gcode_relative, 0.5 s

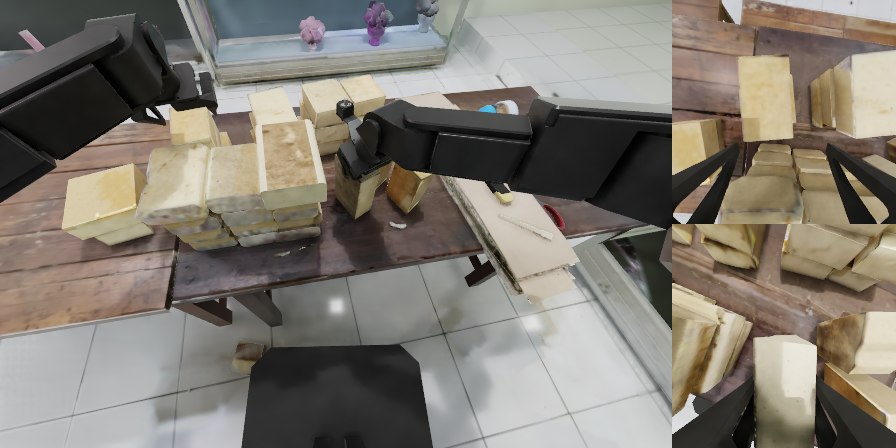R 601 -37 124, 31 20 -93, 54 -84 0, 48. L 669 303 209, 39 6 -92, 25 -97 4, 98. Base. Camera 215 25 545, 51 -3 -86, -2 -100 2

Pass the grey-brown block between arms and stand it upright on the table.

T1 G91 G1 X0.0 Y0.0 Z0.0 A0.0 B0.0 C0.0 S44.3
T2 G91 G1 X11.1 Y20.2 Z-7.5 A1.2 B1.5 C3.1 S100.0
